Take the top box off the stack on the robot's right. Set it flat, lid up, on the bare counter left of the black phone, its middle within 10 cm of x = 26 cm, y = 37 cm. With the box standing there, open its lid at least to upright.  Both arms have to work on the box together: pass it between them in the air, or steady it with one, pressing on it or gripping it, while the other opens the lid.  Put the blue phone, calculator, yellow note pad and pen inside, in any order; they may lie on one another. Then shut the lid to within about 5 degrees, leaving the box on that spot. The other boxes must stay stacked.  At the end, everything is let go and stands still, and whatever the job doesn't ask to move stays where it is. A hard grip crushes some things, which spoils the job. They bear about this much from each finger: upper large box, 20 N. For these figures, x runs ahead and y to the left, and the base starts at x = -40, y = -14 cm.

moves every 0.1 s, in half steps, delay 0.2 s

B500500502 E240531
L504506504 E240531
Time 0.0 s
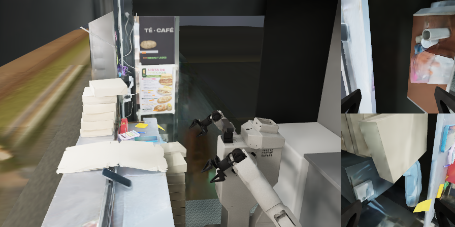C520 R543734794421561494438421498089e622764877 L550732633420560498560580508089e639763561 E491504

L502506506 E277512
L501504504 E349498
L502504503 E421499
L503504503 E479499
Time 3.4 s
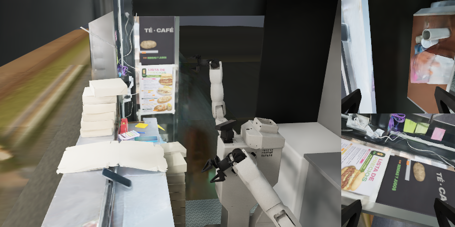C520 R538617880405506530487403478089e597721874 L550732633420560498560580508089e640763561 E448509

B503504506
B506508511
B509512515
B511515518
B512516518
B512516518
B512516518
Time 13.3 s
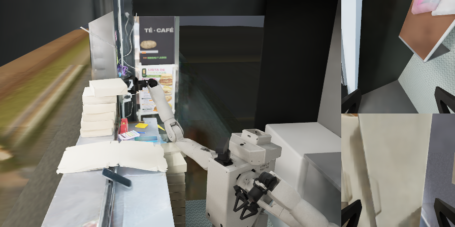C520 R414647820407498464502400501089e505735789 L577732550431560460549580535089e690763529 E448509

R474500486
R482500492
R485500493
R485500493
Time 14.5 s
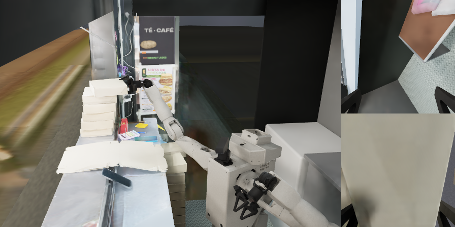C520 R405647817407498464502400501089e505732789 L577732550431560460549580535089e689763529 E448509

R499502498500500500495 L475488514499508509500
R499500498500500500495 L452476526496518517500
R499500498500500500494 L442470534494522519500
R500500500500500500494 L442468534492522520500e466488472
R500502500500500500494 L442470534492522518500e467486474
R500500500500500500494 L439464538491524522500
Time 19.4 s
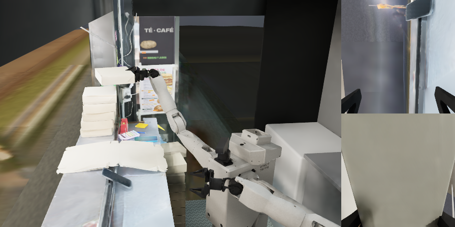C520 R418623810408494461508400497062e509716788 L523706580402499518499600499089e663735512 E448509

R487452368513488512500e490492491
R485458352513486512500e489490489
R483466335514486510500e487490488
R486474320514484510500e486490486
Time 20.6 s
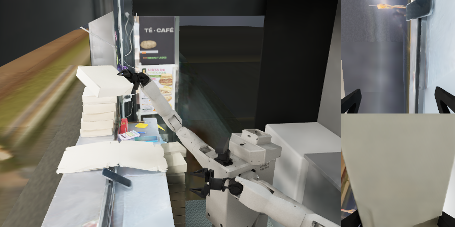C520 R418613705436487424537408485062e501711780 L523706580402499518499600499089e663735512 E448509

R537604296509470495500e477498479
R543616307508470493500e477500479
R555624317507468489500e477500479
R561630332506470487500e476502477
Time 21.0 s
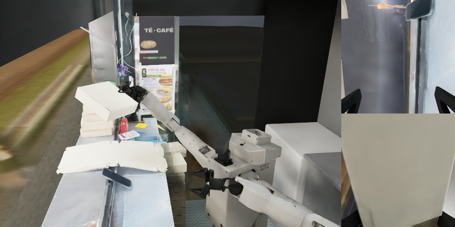C520 R427631664456491411539408490062e497710776 L523706580402499518499600499089e663735512 E448509

R567634347505472485500e476504477
R572636362504472483500e477504479
R578632377504472483500e477506479
R582628393504474483500e479506478
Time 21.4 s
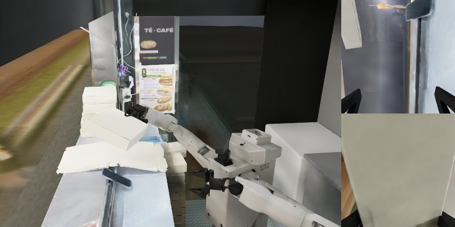C520 R441655632475496403531405496062e493711772 L523706580402499518499600499089e663735512 E448509

R581622408502478482500e480508480
R581616421501480480500e480508482
R580610434503482480500e482510481
R576598446502484482500e483508483
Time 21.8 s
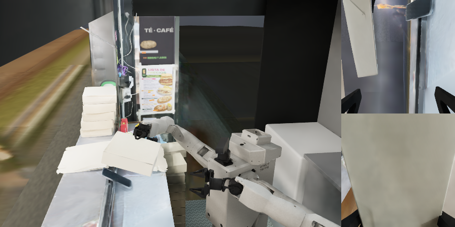C520 R458679613492498400520402500062e489712768 L523706580402499518499600499089e663735512 E448509

R569588457503486484500e486508484
R564578465503488484500e486508486
R554568473501490487500e487510488
R548554480500492489500e490508491
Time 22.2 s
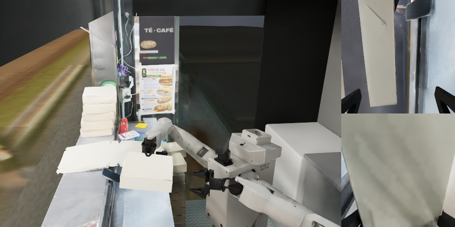C520 R473696604503499400507400501062e486713765 L523706580402499518499600499089e663735512 E448509

R537544486500494489500e493506492
R526532490501496491500e494504496
R513520495e497504497
R504508499e499502498
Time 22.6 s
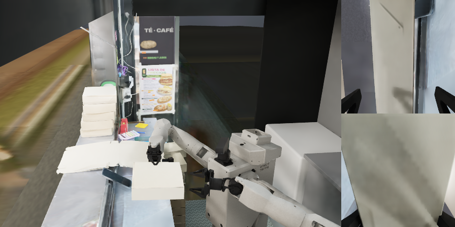C520 R481704601508499400500400501062e485714763 L523706580402499518499600499089e663735512 E448509

hold
hold
hold
hold
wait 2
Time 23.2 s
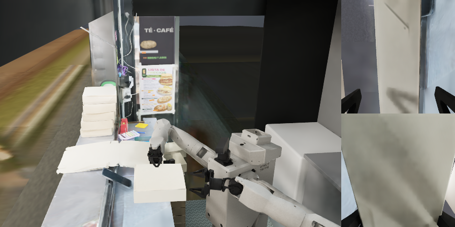C520 R482705600508499400500400501062e484714763 L523706580402499518499600499089e662734512 E448509

hold
L475500503500500500495
L454500509500500500495
L447504511
L467504510
L477504506
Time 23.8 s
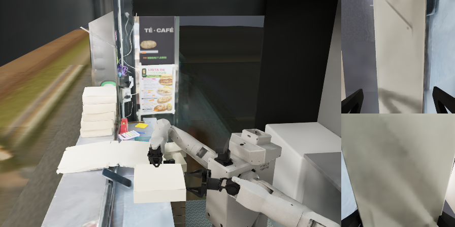C520 R482705600508499400500400501061e484714763 L516705581402498519498600498084e658730511 E448509

L477500500
L473502502
L477504506e479466501
L482502504e486468503
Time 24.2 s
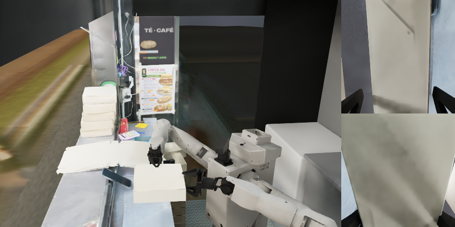C520 R482705600508499400500400501062e484714763 L512705582402498519498600498084e653725510 E448509

L487492505
L488484507
L484496504
L486500503
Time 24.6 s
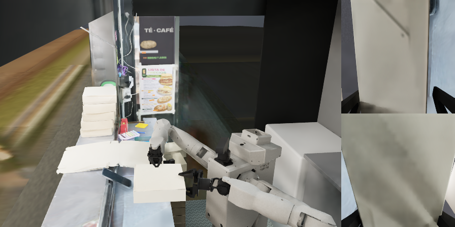C520 R482705600508499400500400501062e484714763 L509706583402499519498600498084e650721510 E448509

L492502501
hold
hold
hold
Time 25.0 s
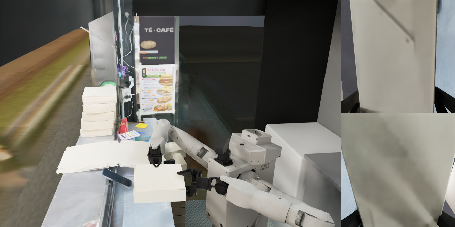C520 R482705600508499400500400501062e484714763 L507706583402499519499600498084e648719510 E448509

L499498498500498500495
L500500500500498500495
L500500500500500500494
L500500500500500500494
L500500500500500500494
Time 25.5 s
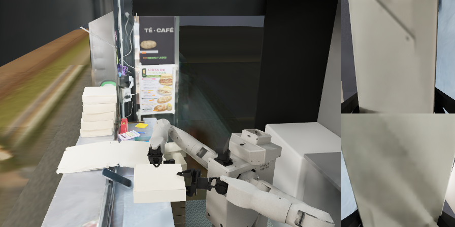C520 R482705600508499400500400501062e484714763 L507706583402499518499600498078e648719510 E448509

L500500500500500500494
L500500500500500500494
L500500500500500500494
L500500500500500500494
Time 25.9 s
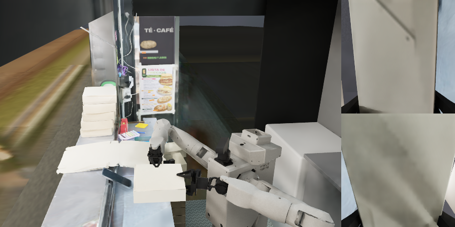C520 R482705600508499400500400501062e484714763 L507706583402499518499600498067e648719510 E448509

L500500500500500500494
L500500500500500500494
L500500500500500500495
L500500500500500500495
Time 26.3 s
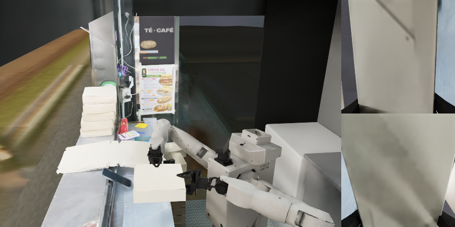C520 R482705600508499400500400501062e484714763 L507706583402499518499600498062e648719510 E448509

L500500500500500500507
hold
hold
hold
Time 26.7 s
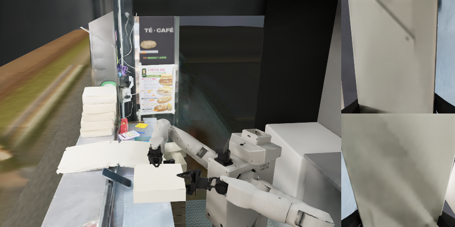C520 R482705600508499400500400501062e484714763 L507706583402499518499600498062e648719510 E448509

R500500500500498500529
R500500500500498500529
R500500500500500500518
hold
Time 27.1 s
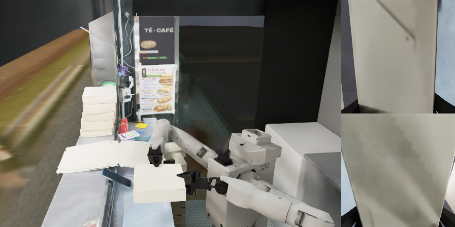C520 R482705600508499400500400501087e484714763 L507706583402499518499600498062e648719510 E448509

hold
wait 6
R496502529
R492504559503500501500
R488502577
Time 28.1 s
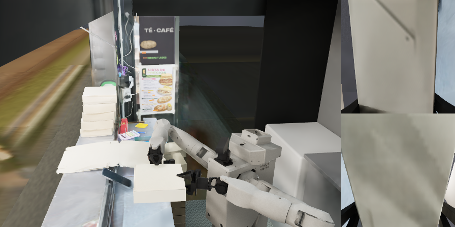C520 R482705601509499400500400501089e485717765 L507706583402499518499600498062e648719510 E448509

R478504574509502501500
R477514564518500502500
R473518542524500502500 L498530501
R468520523526502501500 L494560500
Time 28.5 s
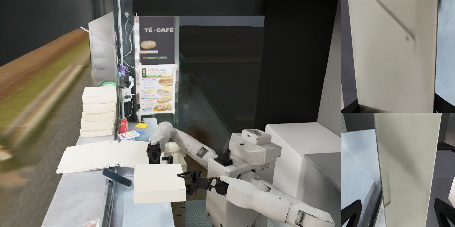C520 R479709615509508401501400492089e490724773 L507706583402499518499600498062e648719510 E448509

R474516510522502502500 L493564498
R479520508522500502500 L496566501
R479524508524498502500 L496556501e497498499
R477522506524500502500 L496554500e496492501
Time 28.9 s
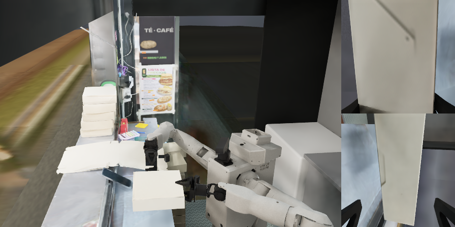C520 R474713619508526404502403474089e491724774 L505718582402500518500600499062e647721510 E448509

R485510501513500501500 L497528503
R492506501510500503500 L499504509
R491510503511500502500 L500518504
R489512504513500501500 L499526503
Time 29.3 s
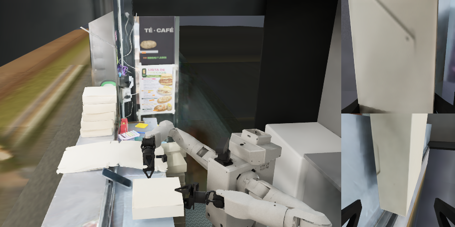C520 R471716619508537407503407463089e490721773 L504725582402499518499600499062e646721509 E448509

R490508502511500500500 L498530501e496490501
R492508501508500499500 L499520503e497484503
R494506502506500500500 L500508504
R494506502506500500500 L500500506
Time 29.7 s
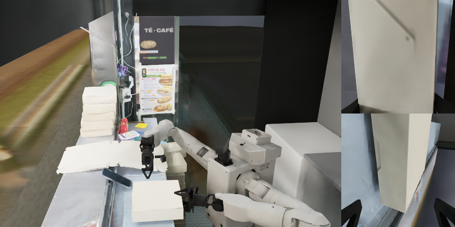C520 R469718620507544411504410456089e490719772 L504732581401501517501600500062e645721509 E448509

R494506502507498502500 L499512503
R494506502507498502500 L499514503
R496504501 L501512502
R498502501 L501504502e499488503
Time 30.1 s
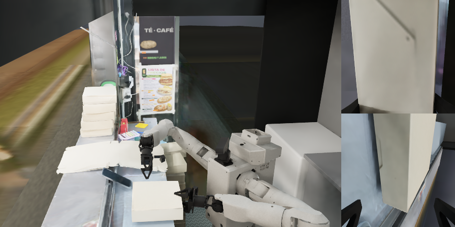C520 R468720621508548413504412452089e489718771 L504732582402499518499600499062e645719509 E448509

Le501488502
L501496504
L501496502
hold
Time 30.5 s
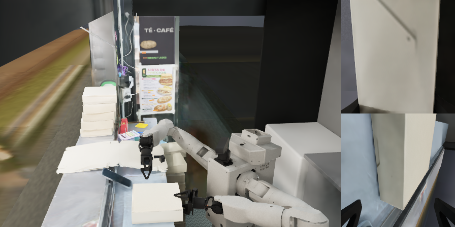C520 R468720621508549413504413452089e489718771 L504734582402499517499600498062e644719510 E448509

hold
hold
L500500500500500500529
L500502500500500500529
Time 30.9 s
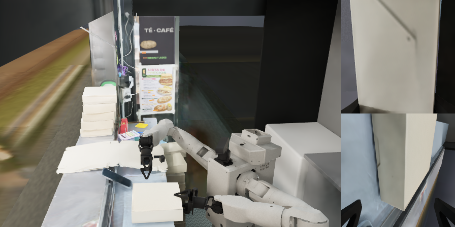C520 R468720621508549413504413451089e489718771 L504733582402499517499600498062e644719510 E448509

L500502500499500498518
hold
hold
hold
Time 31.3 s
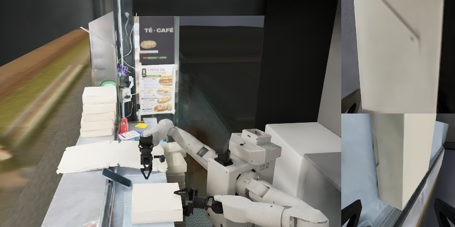C520 R468720621508549413504413451089e489718771 L504733582402499517499600498089e646719510 E448509

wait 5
L531498503
L560498506
L568490505
L548460497
L534432494
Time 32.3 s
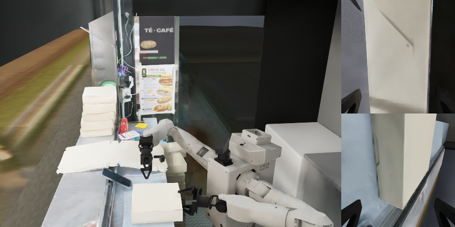C520 R468720621507549413504413451089e490718771 L512733584402500519500600499089e652724510 E448509

L500430494
L472448493
L453484494
L452498498
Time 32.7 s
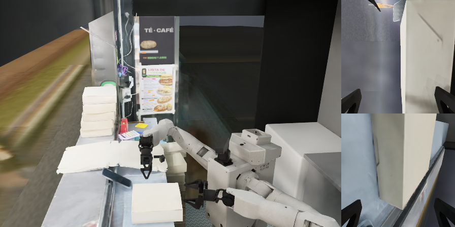C520 R468720621508549413504413451089e489718771 L514722582401499517499600499089e656726511 E448509

L460506500
L477506502
L481504501
L480502499
